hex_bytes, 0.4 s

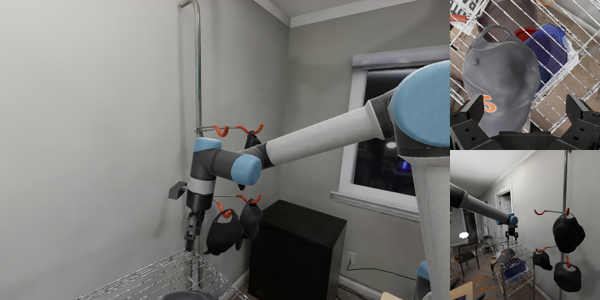R -88 381 583, -15 99 -6, 10 8 99, 85. Camera 576, 0 18 98, 100 -1 0

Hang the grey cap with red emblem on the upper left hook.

86E69A8D77A376D7A3002
